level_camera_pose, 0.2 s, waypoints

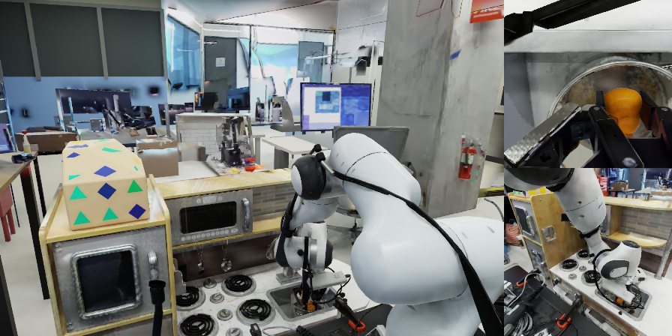R 210 815 1052, -1 100 -2, -93 -1 -36, 38. Camera 787, 0 26 96, 100 0 0
R552704513499600498407499464038

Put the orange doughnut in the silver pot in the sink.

R553705514500600500407500464000
